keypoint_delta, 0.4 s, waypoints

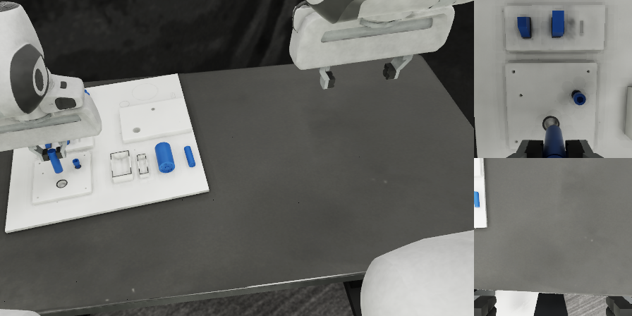R 168 379 490, 2 100 2, 98 -2 19, 78. L -349 611 556, 1 99 -10, 97 1 24, 16. Camera 700, 0 75 66, 100 0 0

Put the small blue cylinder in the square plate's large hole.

L497517489498499499507500501
